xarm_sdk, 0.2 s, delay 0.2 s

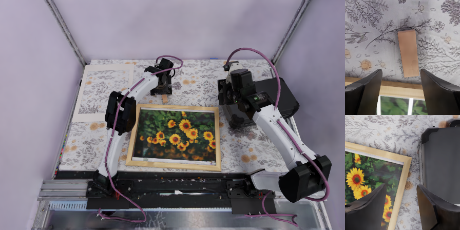R 339 -194 231, 76 14 -64, 18 -98 -1, 46. L 483 91 49, 44 4 -90, 6 -100 -1, 56. Camera -176 8 954, 50 2 -86, 1 -100 -2
right.set_servo_cartesian([339.4, -194.3, 231.0, -179.3, -50.3, 9.7])
right.set_gripper_position(446)
left.set_servo_cartesian([482.8, 90.9, 48.7, -179.4, -26.5, 3.2])
left.set_gripper_position(544)

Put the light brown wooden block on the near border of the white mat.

right.set_servo_cartesian([337.9, -193.9, 234.4, -178.8, -50.8, 9.8])
right.set_gripper_position(442)
left.set_servo_cartesian([490.4, 81.8, 49.4, -179.5, -28.4, 3.8])
left.set_gripper_position(540)
